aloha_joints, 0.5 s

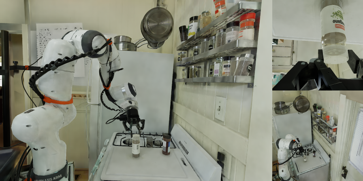R joints -30 10 60 -130 -40 96 154, 405 62 160, -13 -70 -70, 97 -22 4, 43. Camera 76 -599 473, 43 90 -8, 90 -43 5
[-0.526, 0.175, 1.053, -2.269, -0.704, 1.668, 2.692, 0.49]

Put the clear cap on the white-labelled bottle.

[-0.459, 0.192, 0.980, -2.288, -0.719, 1.718, 2.711, 0.35]
